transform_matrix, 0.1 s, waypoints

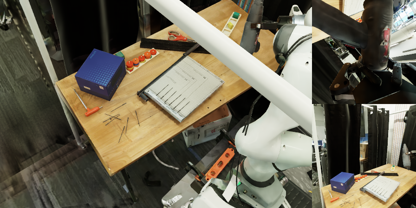R 418 -419 315, 75 64 -15, -44 66 61, 68. Camera -41 552 1234, 40 -36 -84, -67 -74 -1
matrix: -0.489 -0.441 0.753 0.418 0.397 0.656 0.642 -0.419 -0.777 0.612 -0.146 0.315; gripper: 0.068

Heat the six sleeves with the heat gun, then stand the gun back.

matrix: -0.316 -0.469 0.825 0.410 0.145 0.835 0.531 -0.450 -0.938 0.287 -0.195 0.260; gripper: 0.029
